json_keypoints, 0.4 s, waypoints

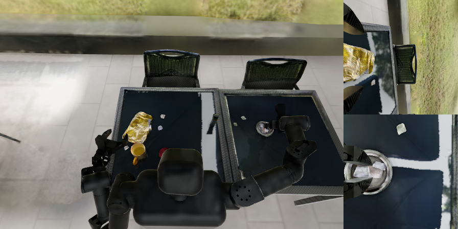R 502 -627 61, 40 0 -92, 0 -100 0, 24. L 370 333 229, 92 -26 -30, -27 -96 2, 94. Camera -115 26 1223, 52 1 -86, 1 -100 0
{"right": {"points": [453.7, -627.5, 171.3, 502.0, -605.4, 61.5, 502.2, -649.1, 61.5]}, "left": {"points": [259.7, 363.9, 265.2, 354.6, 277.7, 230.3, 385.2, 387.9, 228.6]}}

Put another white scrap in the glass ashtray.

{"right": {"points": [457.9, -609.3, 146.2, 506.0, -589.2, 36.4, 506.0, -628.6, 36.2]}}
